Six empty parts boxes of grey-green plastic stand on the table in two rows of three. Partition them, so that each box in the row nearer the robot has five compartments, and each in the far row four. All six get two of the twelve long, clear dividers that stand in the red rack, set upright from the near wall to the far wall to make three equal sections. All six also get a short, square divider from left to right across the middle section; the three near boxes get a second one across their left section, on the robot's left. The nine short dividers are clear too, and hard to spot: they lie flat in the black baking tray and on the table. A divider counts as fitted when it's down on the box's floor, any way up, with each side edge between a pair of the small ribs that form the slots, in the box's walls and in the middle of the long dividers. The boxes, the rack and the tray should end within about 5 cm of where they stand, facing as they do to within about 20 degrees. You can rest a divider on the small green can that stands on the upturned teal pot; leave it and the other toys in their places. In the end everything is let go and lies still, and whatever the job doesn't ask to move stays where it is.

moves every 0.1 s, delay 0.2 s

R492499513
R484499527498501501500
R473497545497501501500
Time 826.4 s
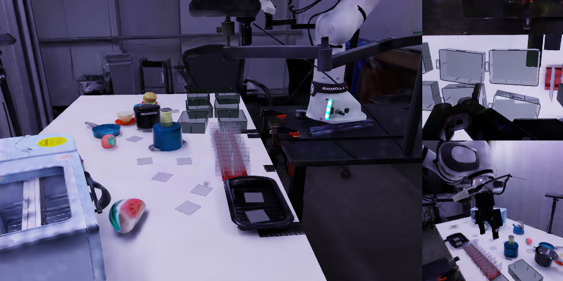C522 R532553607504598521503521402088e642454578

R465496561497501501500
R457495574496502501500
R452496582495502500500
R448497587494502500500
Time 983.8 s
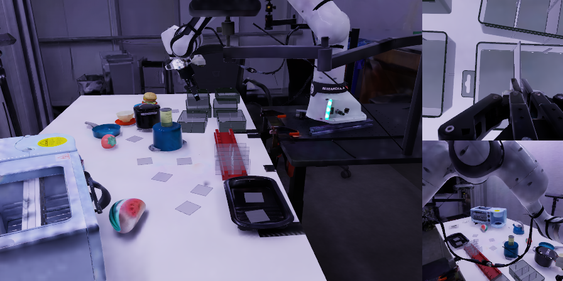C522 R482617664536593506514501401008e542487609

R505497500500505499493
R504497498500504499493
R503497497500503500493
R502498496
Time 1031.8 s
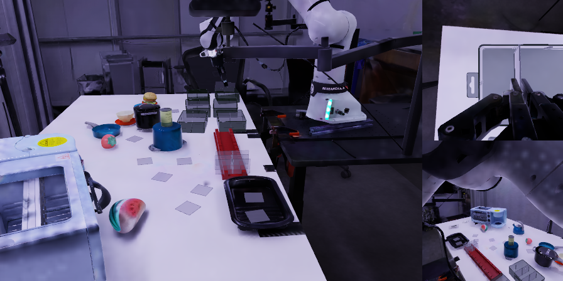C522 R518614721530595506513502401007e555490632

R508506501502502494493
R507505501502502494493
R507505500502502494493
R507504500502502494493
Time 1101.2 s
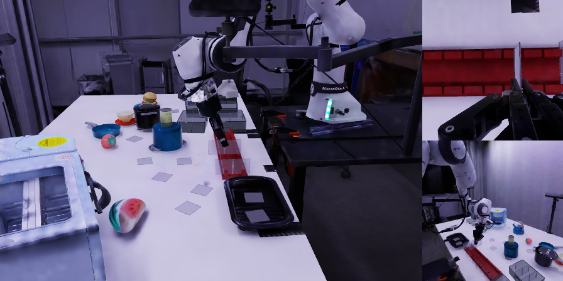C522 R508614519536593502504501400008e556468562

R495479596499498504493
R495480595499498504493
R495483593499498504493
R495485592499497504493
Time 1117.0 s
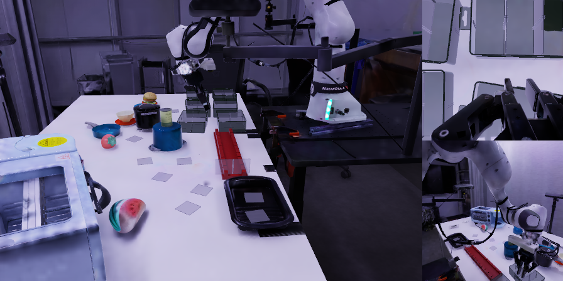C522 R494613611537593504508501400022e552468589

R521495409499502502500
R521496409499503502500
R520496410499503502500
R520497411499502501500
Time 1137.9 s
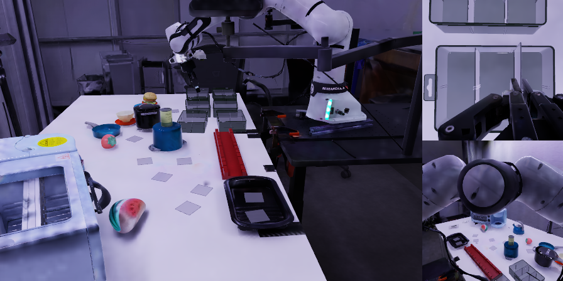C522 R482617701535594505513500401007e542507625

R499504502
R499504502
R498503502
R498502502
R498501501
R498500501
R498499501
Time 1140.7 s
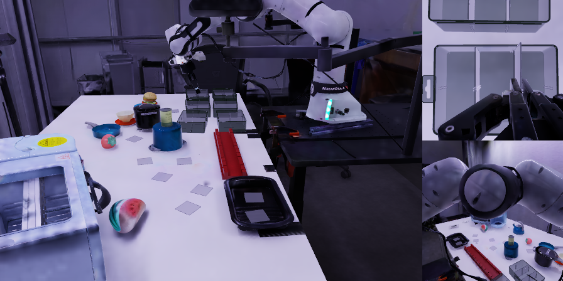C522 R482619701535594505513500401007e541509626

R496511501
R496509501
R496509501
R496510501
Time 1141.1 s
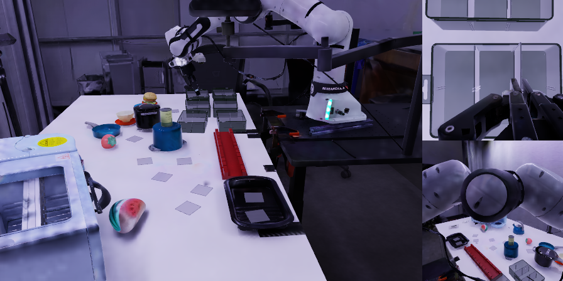C522 R482621701535593505513500401007e541511626

R496511501
R496510501
R495508501
R495505502
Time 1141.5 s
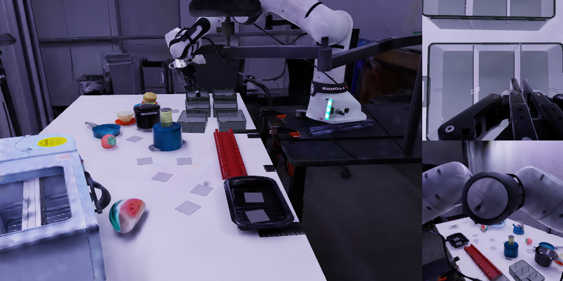C522 R482623701536593504513500401007e541512626

R494503502
R494503502
R495503501
R497502500
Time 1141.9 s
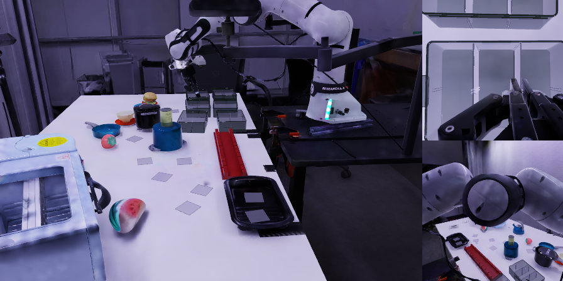C522 R482624701536593505514500401007e541513626

R498502499
R499501499
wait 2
R499501499500500500515
R499501499500500500515
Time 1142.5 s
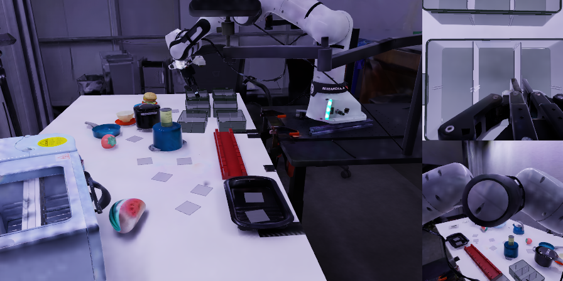C522 R481624701534594505514501401007e541513627

R500501499500500500515
R502500499500500499506
R502499499
R502498499
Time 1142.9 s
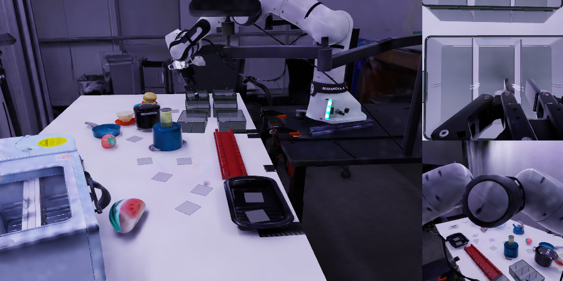C522 R480625701533594506514501401022e541513627

R502498499
R502498499
R502498499
R502498499
R502498499
R502492499
R502485499
R502475500
R502466500
R494462490499500502539
R488462480499499504539
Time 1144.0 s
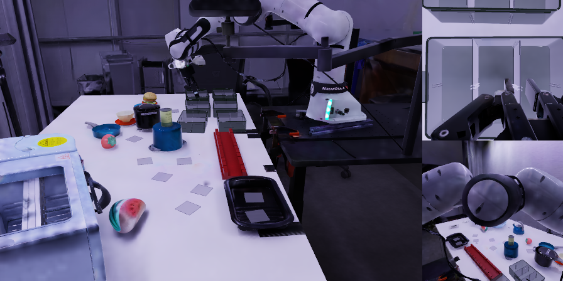C522 R480623701534594505514501401022e541512626

R477472462498499508537
R469482448497498512528
R460492437497498516520
R457497431497498519511
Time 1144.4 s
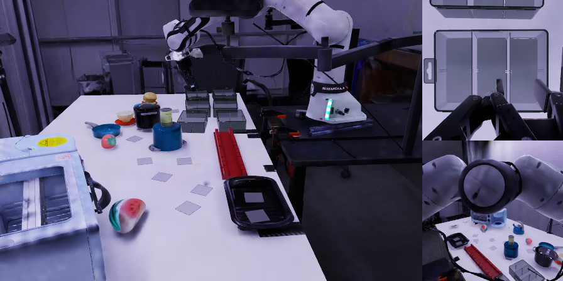C522 R474614697529596505514501401047e541506624

R459500431497499519500
R463502434497499518500
R474512448497499514500
R482523461498499512500
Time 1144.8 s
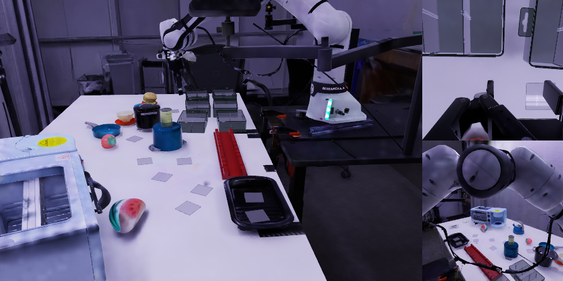C522 R458615679511599503515501401062e541498618

R493531478499499508500
R499535490499500505500
R500532497
R498529500
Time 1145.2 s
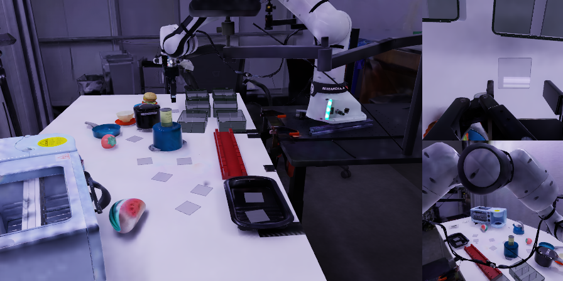C522 R452621667501600500516500401062e540496615

R496519501
R495510502
R493504502500499503500
R493501503500499503500
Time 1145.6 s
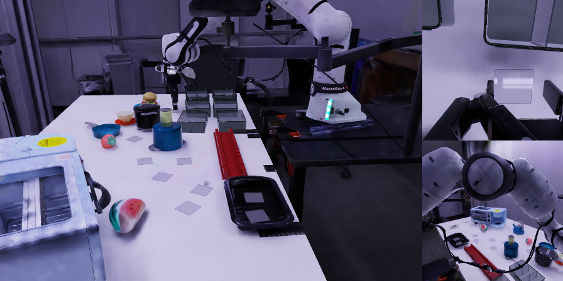C522 R454629666501600500515500401062e539500616

R493500503
R493501502
R494501502
R496502501
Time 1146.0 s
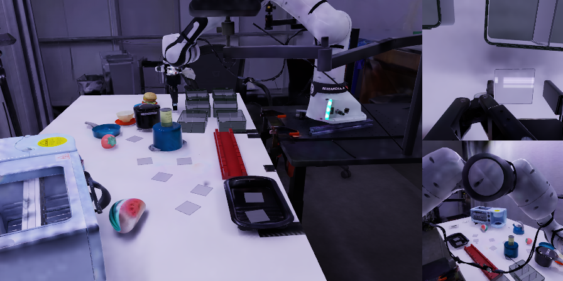C522 R453630666500600500515500401062e539500616

R498502501
hold
hold
hold
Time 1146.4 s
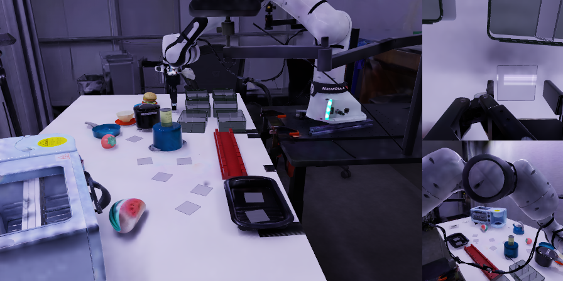C522 R452630667498600500515500401062e539500617

R499502500
R497504500501500501500
R498507500
R500508500
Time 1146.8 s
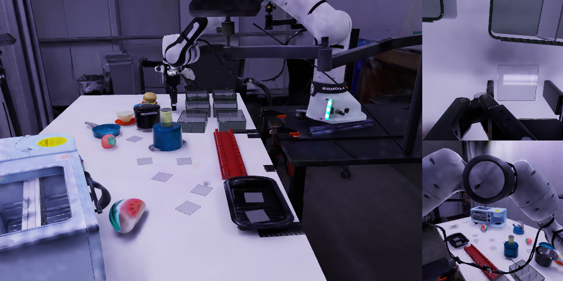C522 R452630667498600500516500401062e539501617

R501508499500500499500
R502506499
R501503499
hold
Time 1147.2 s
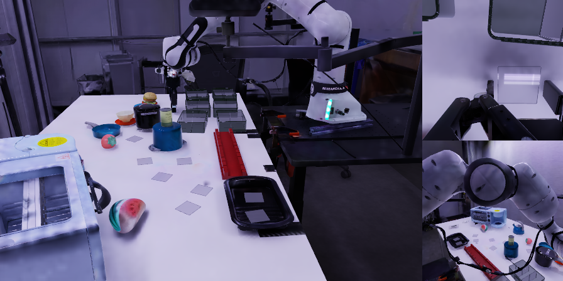C522 R452632667497600500516501401062e538502617

hold
hold
hold
R501500499500500499473
R501500499500501499473
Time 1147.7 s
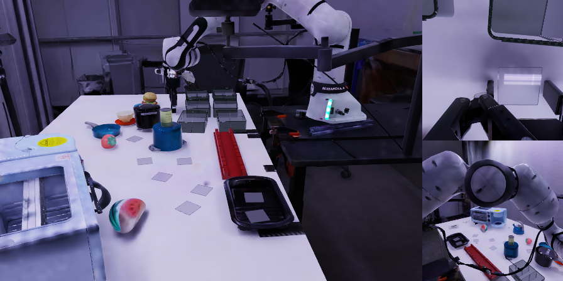C522 R452633667497600500516501401062e538503617

R501500499500500499476
R502501499500500499485
R503501499500501499487
R503501499500501499487
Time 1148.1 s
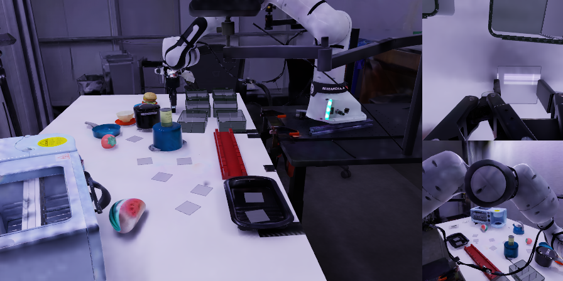C522 R451633667497600500516501401048e538503617

R503501499500501499487
R503501499
R502501499
R502501499
R502501499
R502501499
R502501500
R502501500
R502501500
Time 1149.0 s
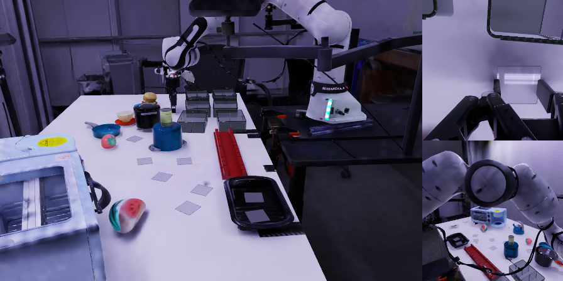C522 R451633666497600500516501401048e538503617

R502501500
R502501500
R502501500
R502501500
R502496500
R502492500
R502484500
R501476500
R501463497
R500452494
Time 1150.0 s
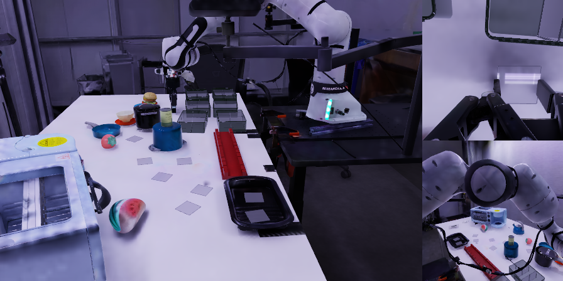C522 R452632666499600500515500401048e538502617

R502445480
R505443466
R508448446
R511455431
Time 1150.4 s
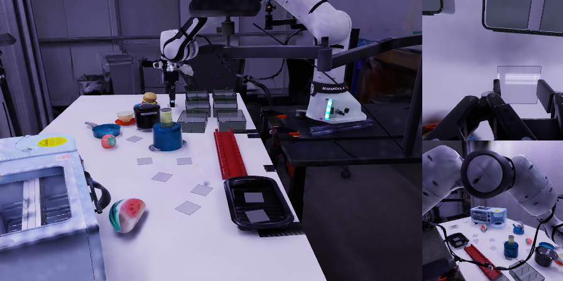C522 R450623664499600500515500401048e540497614

R513460420
R514463416
R514464416
R514464418503500503490
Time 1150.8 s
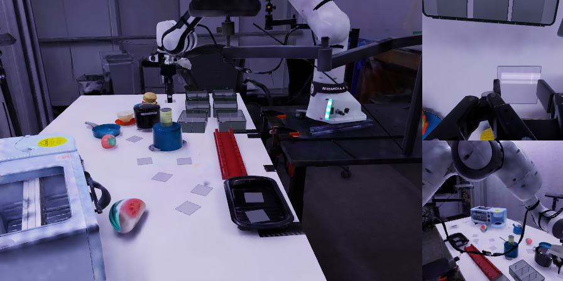C522 R450613643500600498515498401048e542485605

R514464420503500503490
R513464421503499503490
R512464422503499504490
R510464421503499504490
